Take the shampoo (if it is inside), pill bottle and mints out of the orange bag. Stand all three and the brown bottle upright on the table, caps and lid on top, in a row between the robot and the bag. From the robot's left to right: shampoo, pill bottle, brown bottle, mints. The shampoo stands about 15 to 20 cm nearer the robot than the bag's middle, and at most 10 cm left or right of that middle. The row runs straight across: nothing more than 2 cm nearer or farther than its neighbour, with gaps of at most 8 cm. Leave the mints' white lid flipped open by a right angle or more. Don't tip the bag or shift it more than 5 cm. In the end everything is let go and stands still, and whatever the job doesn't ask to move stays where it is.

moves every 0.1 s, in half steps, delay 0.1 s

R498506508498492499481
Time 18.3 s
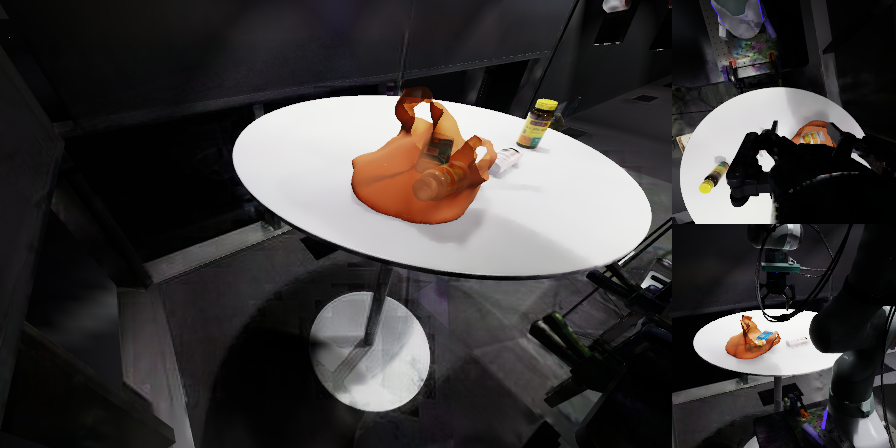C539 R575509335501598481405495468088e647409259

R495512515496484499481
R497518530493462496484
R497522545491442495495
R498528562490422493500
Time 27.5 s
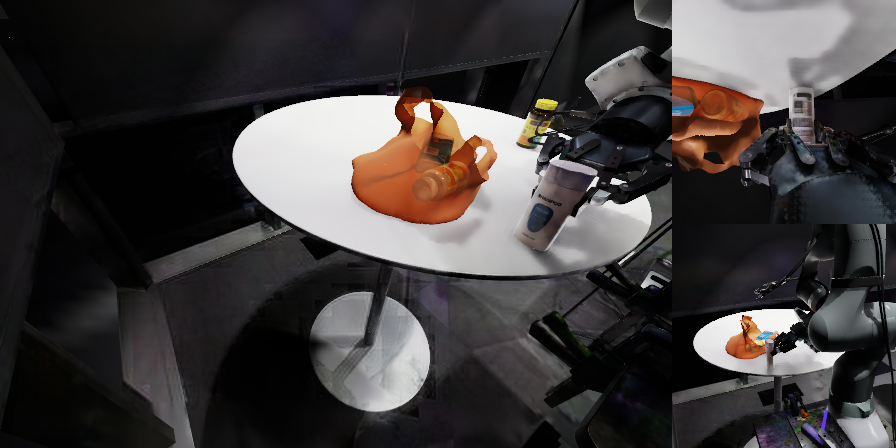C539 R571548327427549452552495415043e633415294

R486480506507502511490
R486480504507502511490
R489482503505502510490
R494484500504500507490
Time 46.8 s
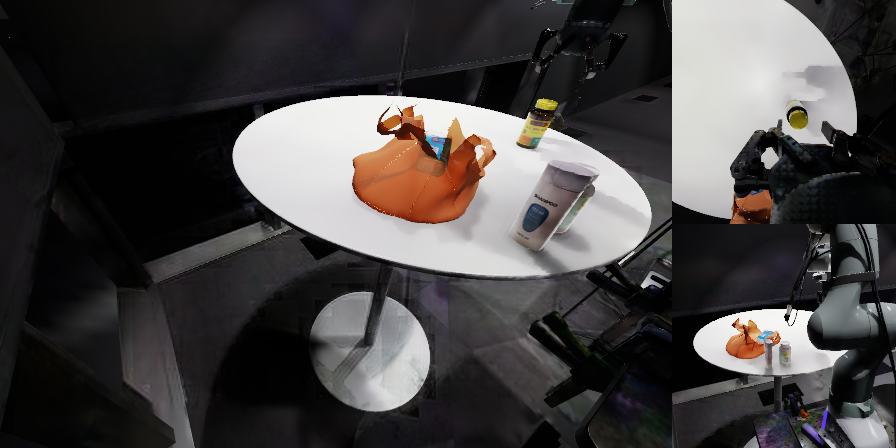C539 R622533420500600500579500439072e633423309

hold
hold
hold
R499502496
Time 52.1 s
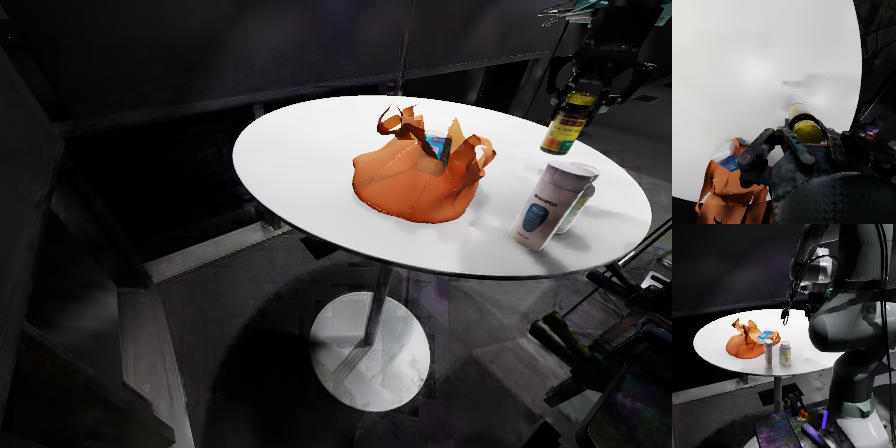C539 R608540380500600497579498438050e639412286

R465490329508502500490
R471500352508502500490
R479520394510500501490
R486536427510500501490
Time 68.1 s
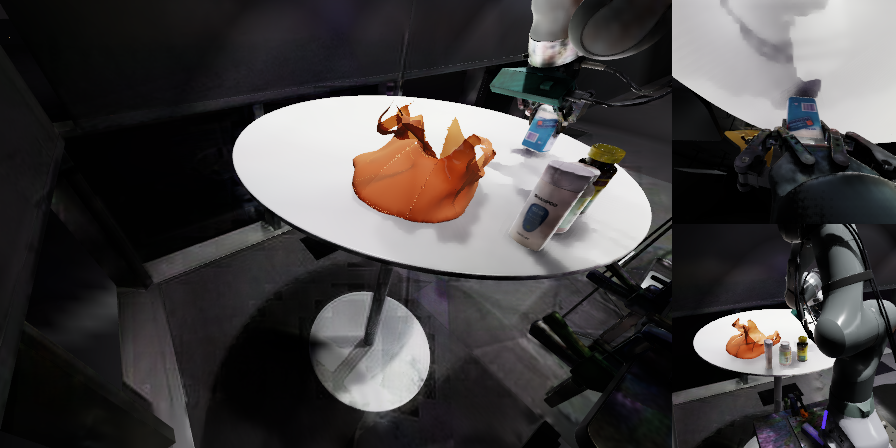C539 R622551411548584524453502588058e615426303

R499484510
R499482510
R499482510
R498484508
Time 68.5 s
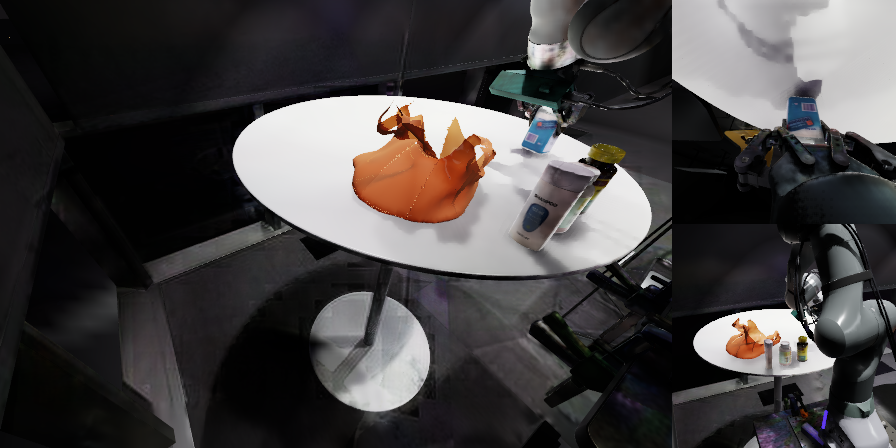C539 R622552411549584525453501588058e615426304

R496486505
R498490501
R499494498
R501498496
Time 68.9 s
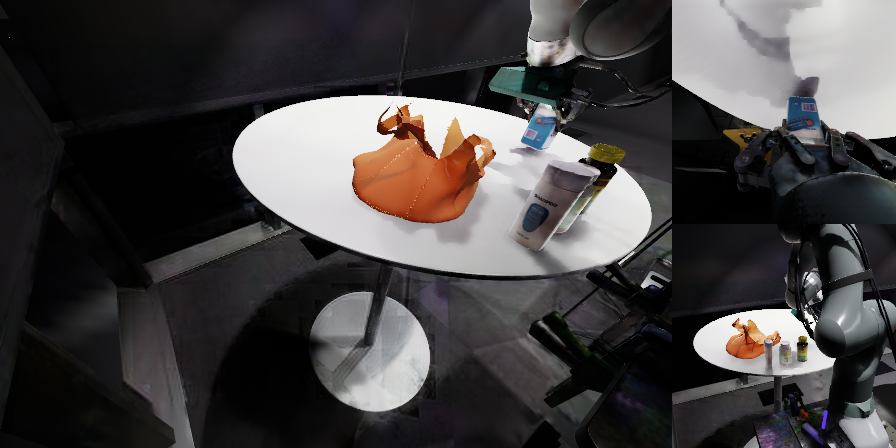C539 R622550412549583527453499588058e615426303

R502500494
R502502494
R502502494
R502502494
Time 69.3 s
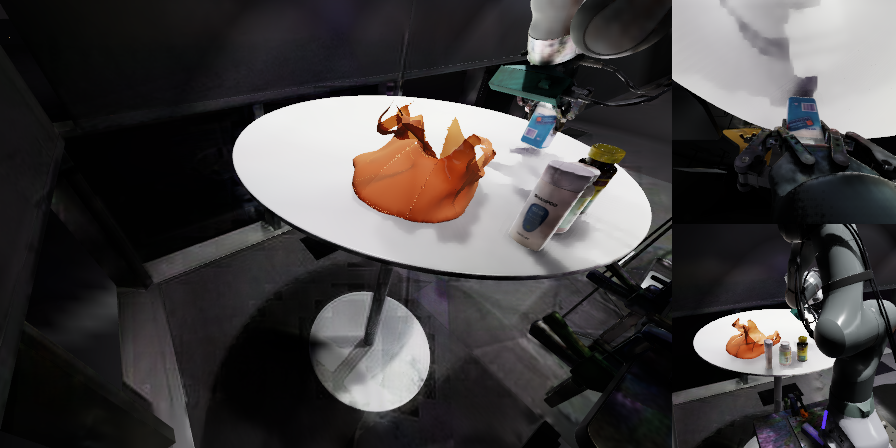C539 R621549412549583527453499588058e615426303

R501502496
hold
hold
hold
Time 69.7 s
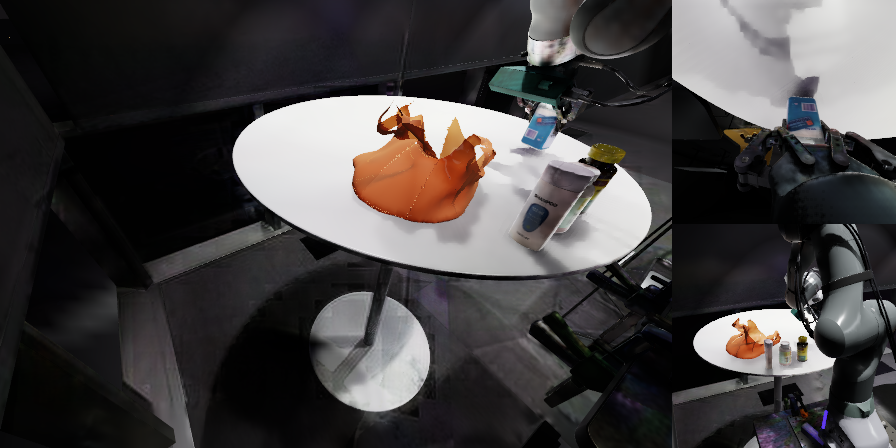C539 R622550412549583526453500588058e615426303

hold
R500504500498500499490
R499508502496498499490
R499512504
R498516506494498498490
R498518506492498498490
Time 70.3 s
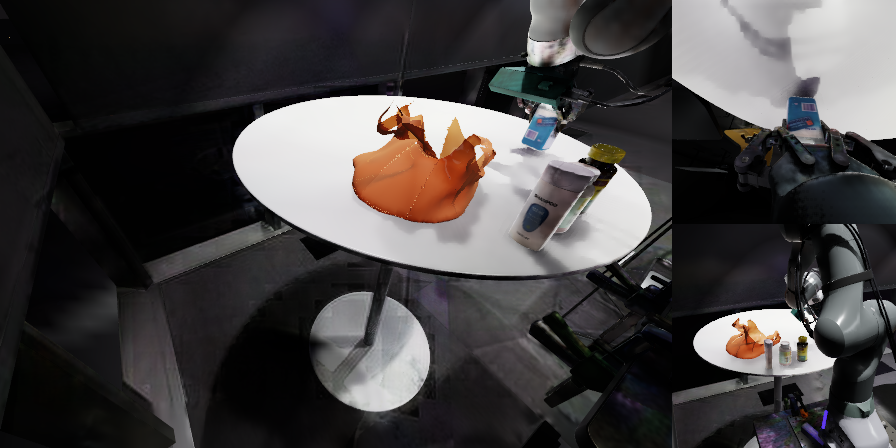C539 R622550412549583526453500588058e615426303

R498520506492498498490
R497518510494498498490
R497516512
R496514513496498499522
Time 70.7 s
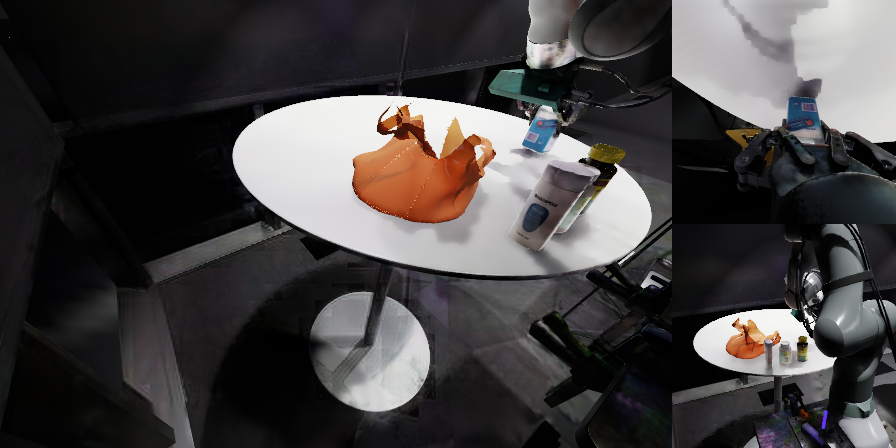C539 R622551411550583524454502589058e616426304

R496514513496498499522
R496512513496498499522
R496514513496498499515
R497514510496500499506
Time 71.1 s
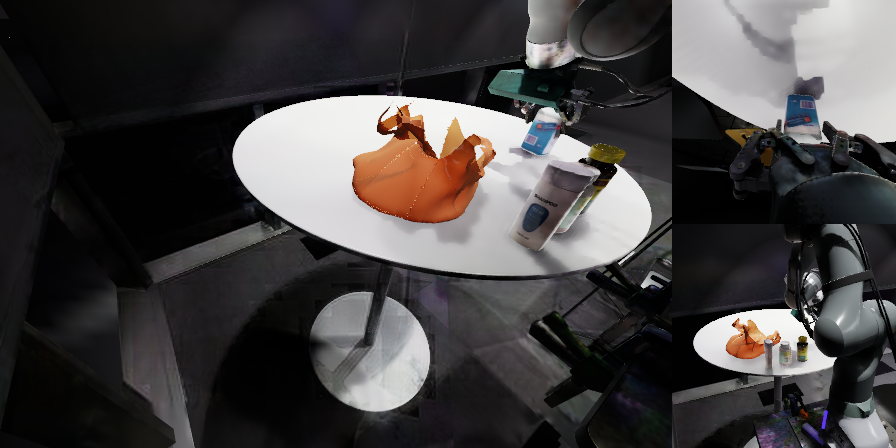C539 R622551411550583524453502588078e615426304

R500512508
R501508504
R501502502
hold
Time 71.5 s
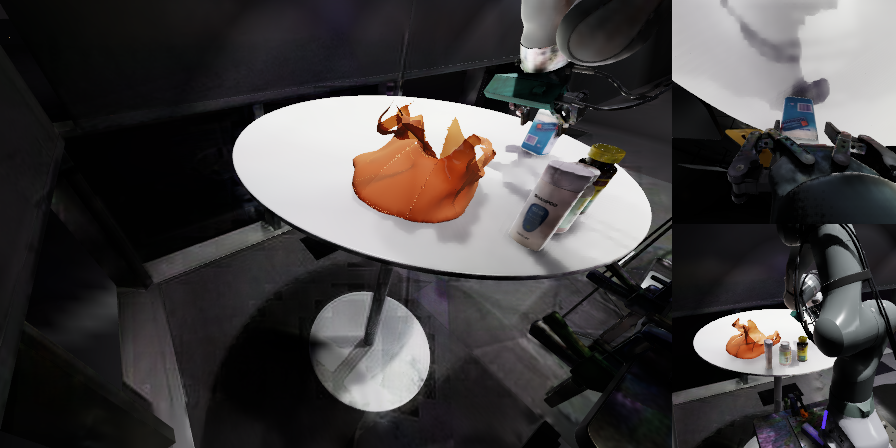C539 R621553412550583523453504588081e614428306

R502496499
R502494499
R501496498
R502484494496498505507
R503472490494496513507
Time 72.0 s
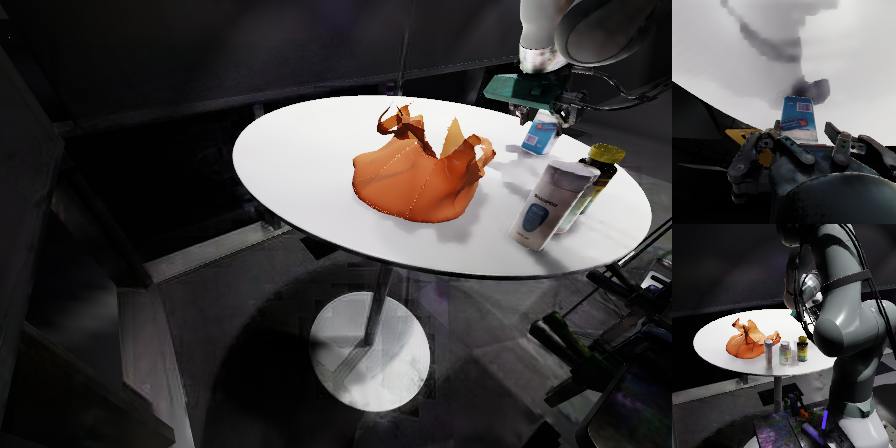C539 R621553413550583523453504588082e614428306

R498460485485494529505
R490452478478494546500
R486454477472494558500
R487456480470496566500
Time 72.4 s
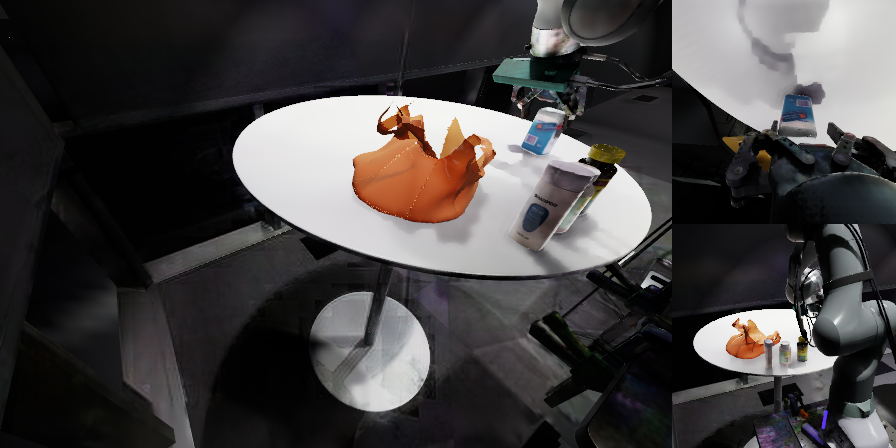C539 R621550412538591516451505587088e619426306

R493462481474498559500
R498470487478500552500
R501480490485504535500
R500488492490506526500
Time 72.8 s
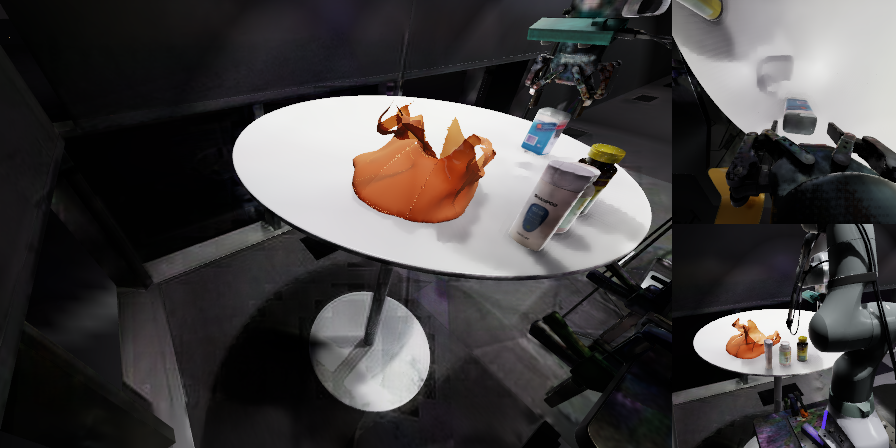C539 R621544411509600503450501587088e630422306

R498494493494504513500
R494498492496502507500
R494498492
R493498494
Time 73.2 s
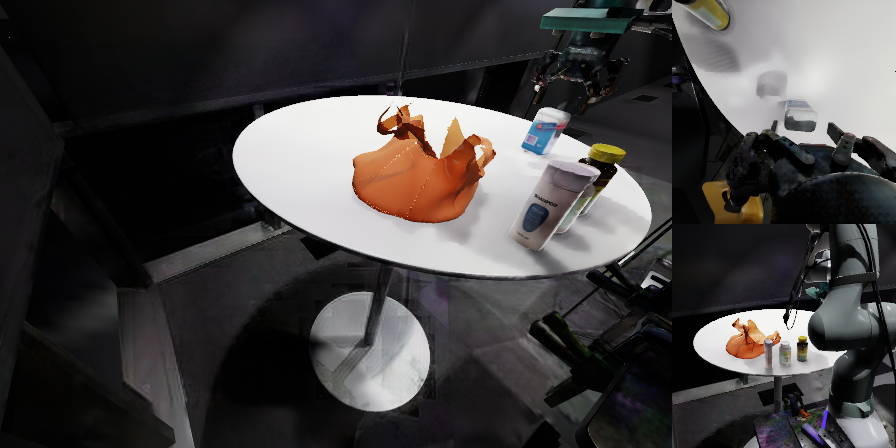C539 R622544411501600500451500587088e632421306

R497498495
R499498496
R501498496
R501498496
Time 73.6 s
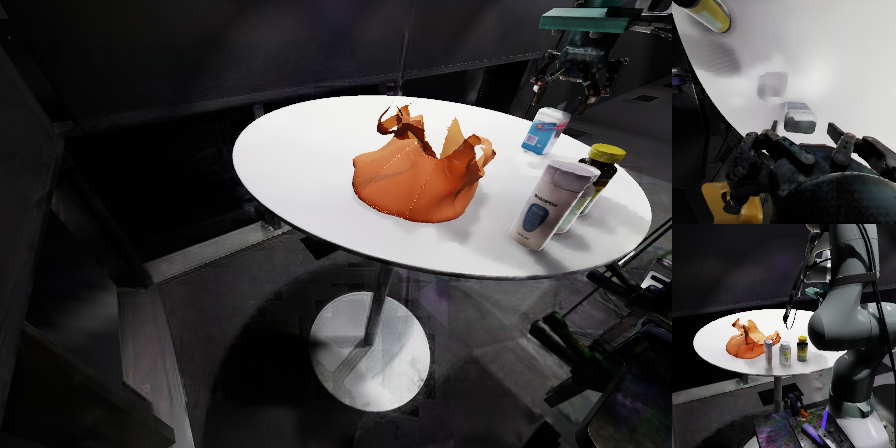C539 R621544410500600500451500587088e632421306

hold
hold
hold
hold
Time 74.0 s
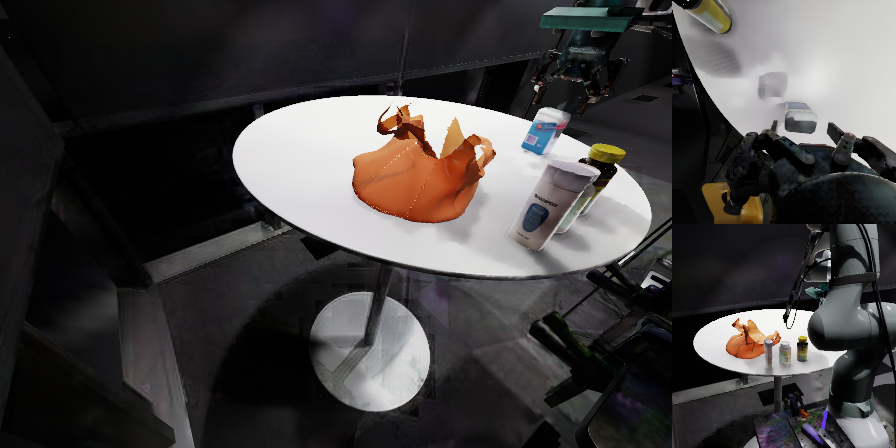C539 R621543410500600499451500587088e633421306

hold
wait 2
R501502498501502498460
R501502498501502498460
R501502498501500498460
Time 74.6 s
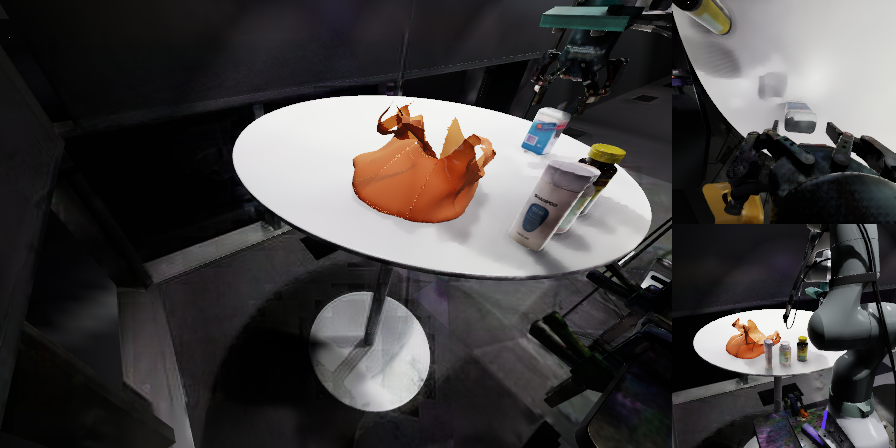C539 R621543410500600499452500588080e633421306

R502502499501500498460
R502502499501500498460
R502502499501500498460
R502502499501500498460
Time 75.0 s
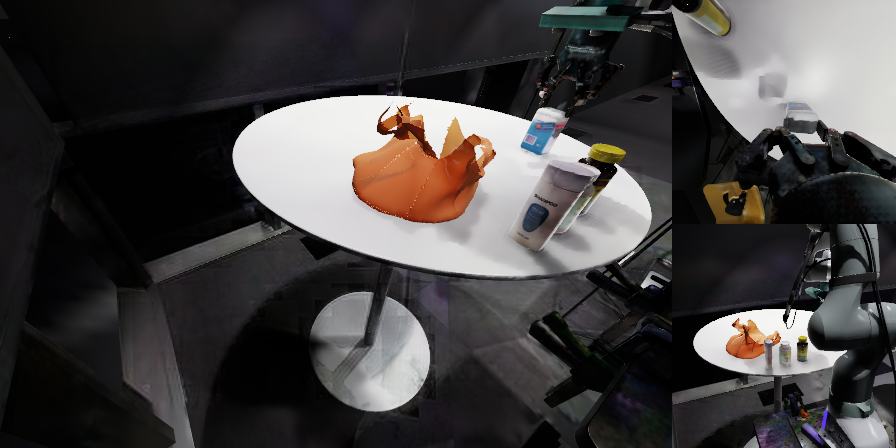C539 R621543410500600499452500588054e633421306

R502502499501498498460
hold
hold
hold
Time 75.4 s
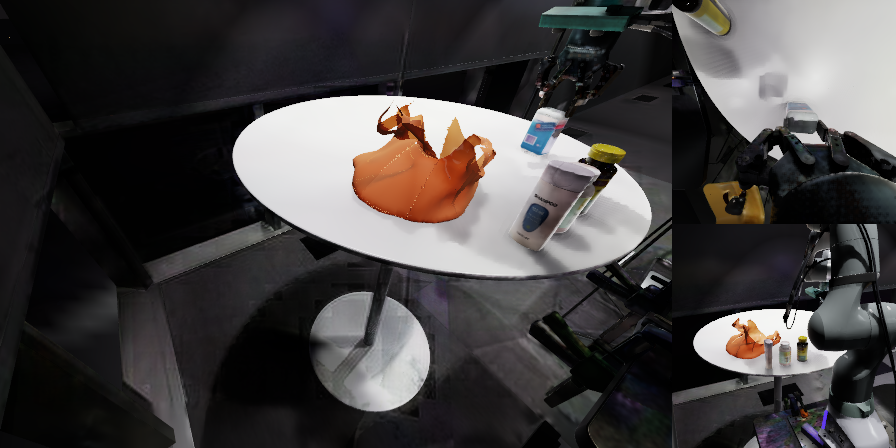C539 R621543410500600499452501588054e633421306

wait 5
R498496499
R495490496502502501490
R493484496505504491490
R491478495509504484490
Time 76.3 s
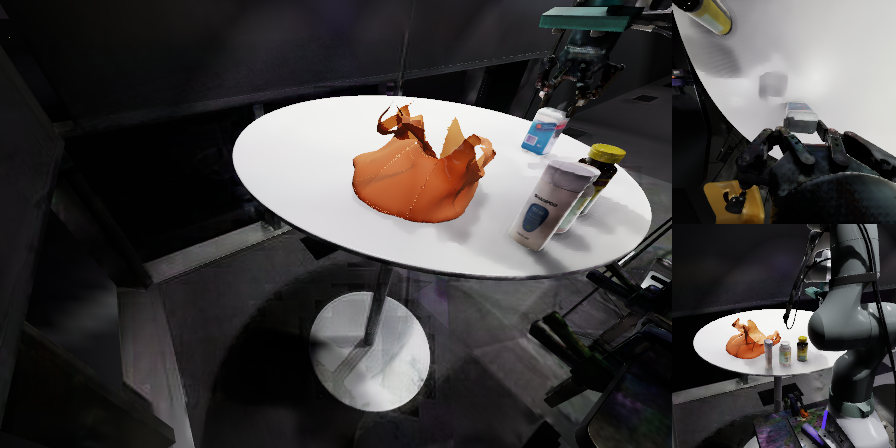C539 R621543410501600500452501588054e632421306

R491476502520506466490
R492476506528506454490
R491484508537506440490
R489492509541504433490
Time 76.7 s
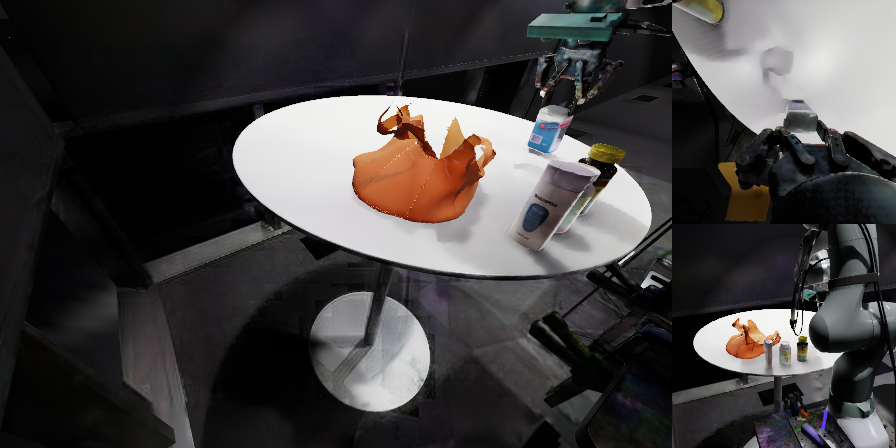C539 R622542409521597508454503589054e629420302

R490502514542502429490
R492510519541500427490
R499518523536500427490
R501522525534500429490
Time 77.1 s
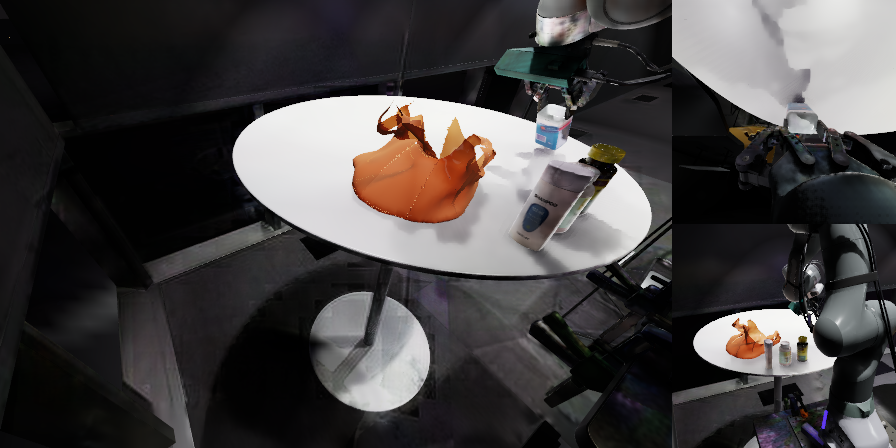C539 R620543407554580527454501589054e619422299

R500518529529500438490
R496514534526500447490
R494510534518500461490
R493508529512500474490
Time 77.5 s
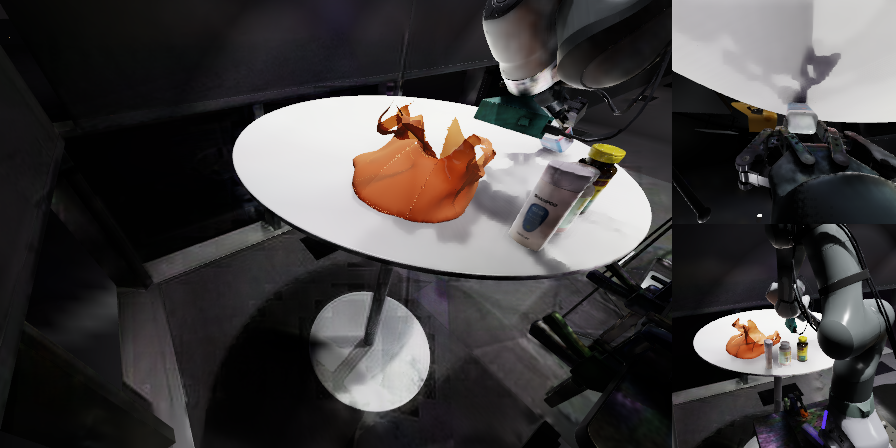C539 R620548406573558536454503589054e606430300

R493502525503500488490
R492500521498500499490
R487500515491500516490
R485504510484498526490
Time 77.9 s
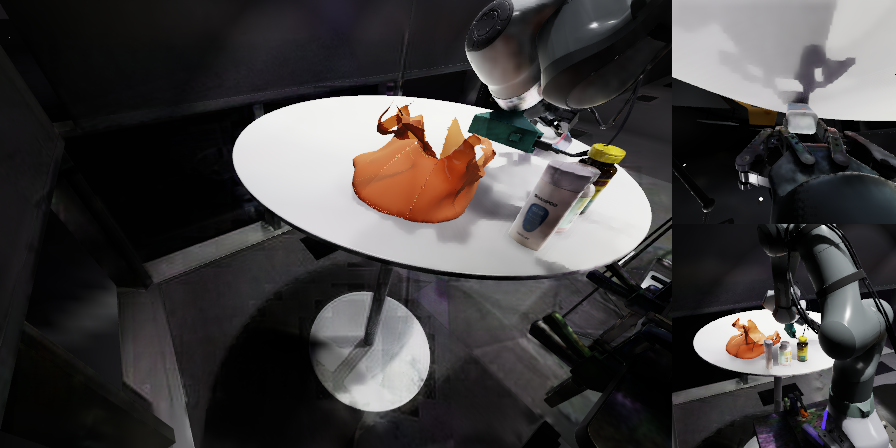C539 R620550407576552538454504588054e602433301

R476508503474498546490
R473510494466496559490
R469508491460496572490
R470502489456494577490
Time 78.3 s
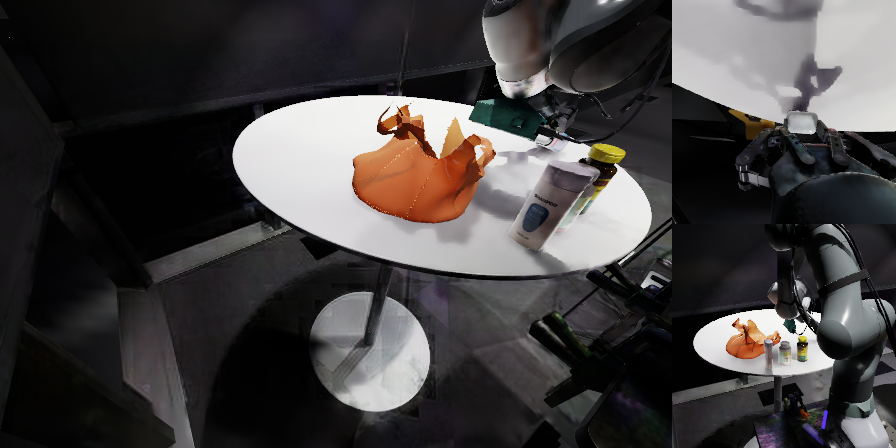C539 R617553407564569532452503588054e608430302

R469494493456492583490
R466490496456492585490
R467488499457492587490
R466488502459492590490
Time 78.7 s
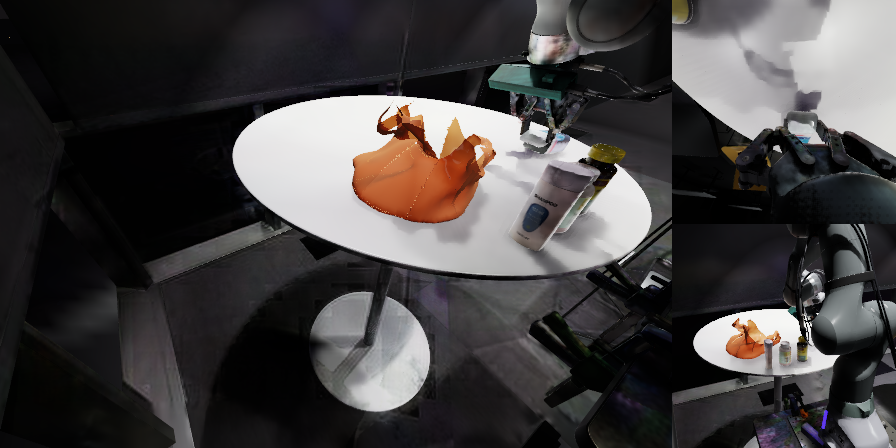C539 R614555405531594513451504587054e622424305

R466486509462494587490
R469484514463496583490
R468482516467498576490
R467484519469498570490
